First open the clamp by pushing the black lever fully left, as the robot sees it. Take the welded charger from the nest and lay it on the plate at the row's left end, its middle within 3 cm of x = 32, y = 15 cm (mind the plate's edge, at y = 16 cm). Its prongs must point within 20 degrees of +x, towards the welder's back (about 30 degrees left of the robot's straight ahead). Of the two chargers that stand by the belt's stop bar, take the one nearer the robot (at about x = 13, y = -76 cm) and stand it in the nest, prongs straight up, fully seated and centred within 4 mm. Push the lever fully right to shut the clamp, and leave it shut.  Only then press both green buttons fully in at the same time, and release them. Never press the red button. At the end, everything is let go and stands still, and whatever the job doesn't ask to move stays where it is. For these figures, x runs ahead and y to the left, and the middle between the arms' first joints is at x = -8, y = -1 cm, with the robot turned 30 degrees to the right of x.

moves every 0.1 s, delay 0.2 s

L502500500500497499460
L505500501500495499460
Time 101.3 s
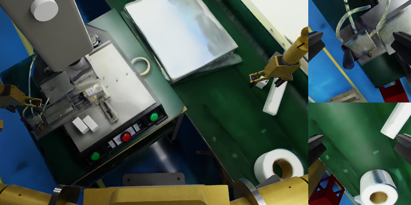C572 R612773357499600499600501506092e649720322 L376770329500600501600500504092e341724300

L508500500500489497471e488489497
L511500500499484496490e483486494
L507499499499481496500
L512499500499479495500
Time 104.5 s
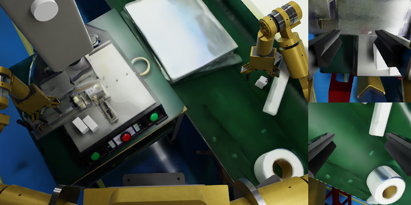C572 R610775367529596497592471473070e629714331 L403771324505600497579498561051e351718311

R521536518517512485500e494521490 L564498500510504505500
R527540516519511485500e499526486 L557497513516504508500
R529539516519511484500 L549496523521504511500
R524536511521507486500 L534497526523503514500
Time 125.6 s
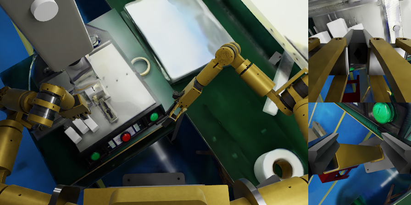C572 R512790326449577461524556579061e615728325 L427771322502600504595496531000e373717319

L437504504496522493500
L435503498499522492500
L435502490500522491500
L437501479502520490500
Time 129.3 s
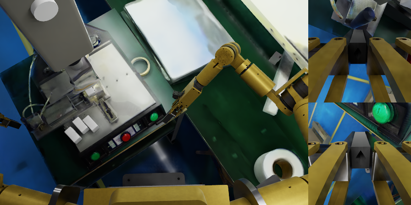C572 R512790326449577461524556579000e615728325 L367770313531595495582471450000e316716267

L529507489495498503500
L539504505497497507500
L546502518499496510500
L555499522500496512500
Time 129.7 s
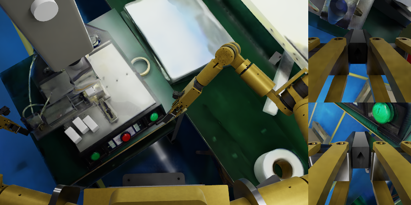C572 R512790326449577461524556579000e615728325 L379773308527596489586471458000e322718276

L561499519500495513500
L564499508501496512500
L564500496501497511500
L562501485501497510500
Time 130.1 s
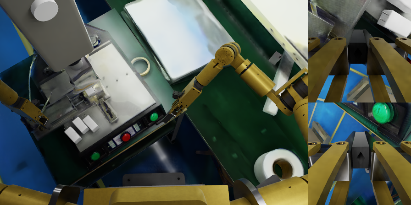C572 R512790326449577461524556579000e615728325 L398774314511599488593486467000e340720301

L560503478501497510500
L554507469500498509500
L550509462499498508500
L544513457498498506500
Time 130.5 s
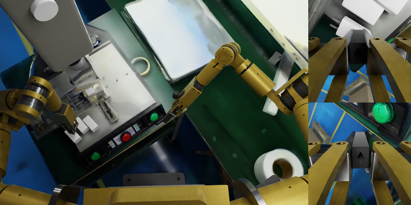C572 R512790326449577461524556579000e615728325 L422776308496599488597501476000e371719319

L539516454497498505500
R496503500 L529524459497499505500
R492506499 L522531466497500505500
R484512497 L511537477498500505500
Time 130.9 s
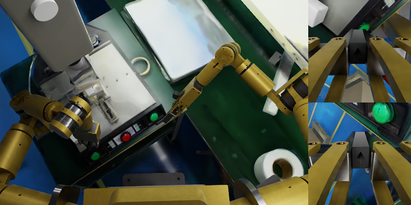C572 R512791326450577461525556579000e613728325 L441783290487598485598510481000e396723319

R478517497 L503539487499500504500
R481513496 L499529493
R486508496 L498519495
R493504498 L499509498
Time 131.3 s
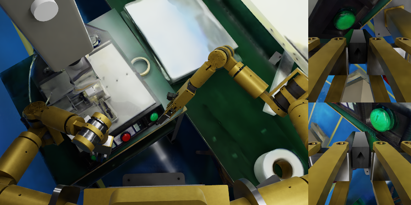C572 R505796325450577462525556579000e609729324 L444798284482597482597515481000e402730314

R498501498 L499502499
hold
hold
hold
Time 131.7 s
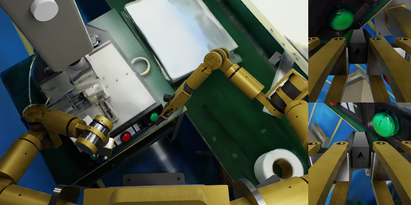C572 R503797325450577461525556579000e606730323 L444800284482597482597515481000e400732313

L496502503499501501500
L493504506
R498505505 L490505508
R497510510 L488505509
R497509512 L489503508
R497507512 L492501507
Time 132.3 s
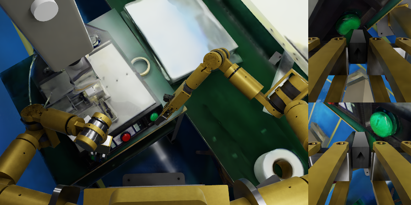C572 R503800326450577461524556579000e605729323 L441801286481596481597515480000e397732313

R498504510 L493501506e493505497
R499502509 L494501506e494507496
R500501505 L496501503
R499500503 L496501502
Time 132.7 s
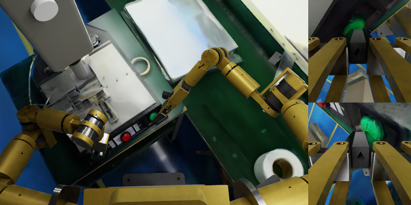C572 R502802329450577460524556579000e601728324 L439801287482596480597513480000e394733312

R499500502 L496501503
R499500502 L496501503
R499500502 L496501503
R499500502 L496501503
R499500502 L496501503
R499500502 L496501503
R500500502 L496501503
R499500502 L496501503
R499500502 L496501503
R499500502 L496501503
R499500502 L496501503
R499499500 L498501501
R499498498 L500501500
R499498495 L502500498
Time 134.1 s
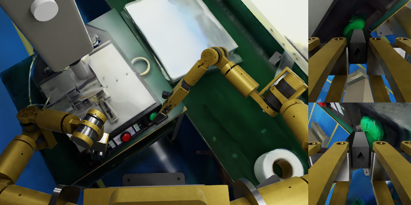C572 R502802329450577460523557579000e601728324 L439801287483597480597513480000e394734312

R499498493 L504500496
R500497493 L506500495
R500498492 L507499494
R500497492 L507499494e509507493
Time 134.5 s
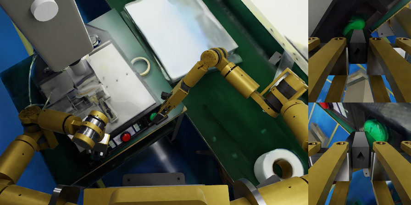C572 R501800328450577461524556580000e602729323 L440802287481596482597516480000e397735311

R500496491 L507498494e510507492
R500494492 L509497491
R501493492 L509495493
R501496496 L505496496
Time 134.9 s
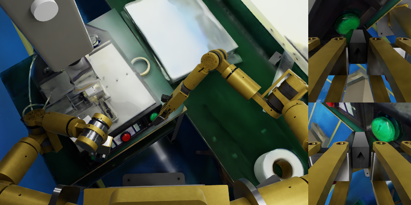C572 R501799325449577461524556580000e604730323 L442801285481596482597516480000e400736310

L502498499
hold
hold
hold
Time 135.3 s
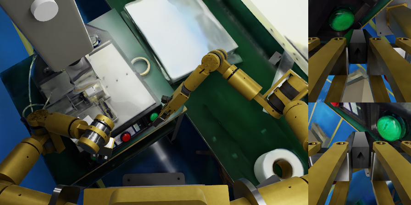C572 R501798323449577461524556580000e606730323 L444800284481596482597515480000e403735310

R504497500500501501540 L502496499500500500540
R507493500500501501540 L504492498500500500540
R516489502500500500540 L508484497500500500540
R521484503500500500528 L511478496500500500528
R518487504500501500514 L511481497500500499515
R513492503501500499506 L508487498500500499506
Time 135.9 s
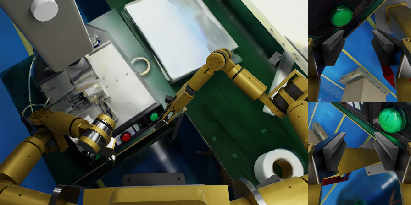C572 R507793323449576461523556579049e610730324 L447794282480596481597516481049e406733311

R506496501 L504494500e503491506
R502498501 L502498500e500493505
L499500502
hold
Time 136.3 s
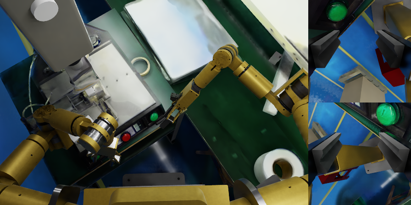C572 R510791324449577461524556580054e614729324 L449791282481596481597515481055e410731312

hold
hold
hold
hold
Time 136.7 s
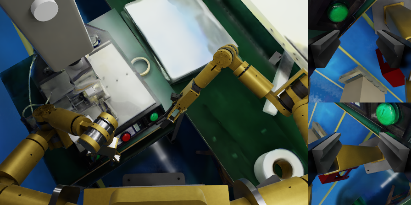C572 R510791324449577462524556580054e614729324 L449791282481596481597515481055e409730312

hold
hold
hold
hold
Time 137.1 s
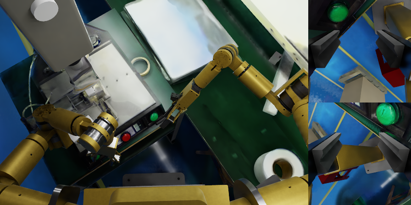C572 R510791324449577462524555580054e614729324 L449791282481596481597515481055e409730312

hold
hold
hold
hold
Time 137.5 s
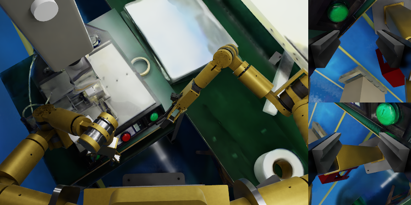C572 R510791324449577462524556580054e614729324 L449791282481596481597515481055e409730312

done
